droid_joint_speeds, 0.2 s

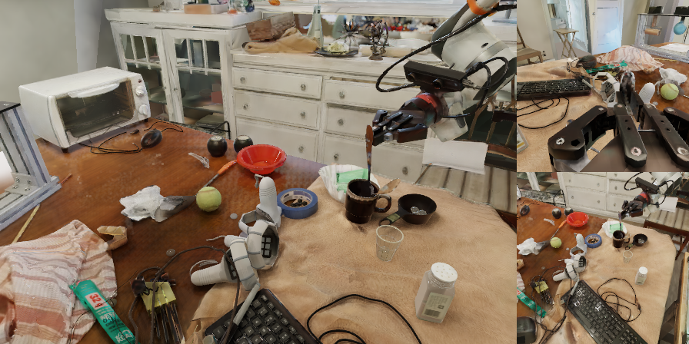R joints -32 21 -14 -124 73 88 33, 499 -144 224, 47 86 -20, 87 -49 -2, 16. Camera 371 526 523, 46 -73 -51, -85 -52 -2

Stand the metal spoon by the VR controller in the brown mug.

[0.01, 0.12, -0.01, 0.03, 0.02, 0.00, -0.09, 1.00]
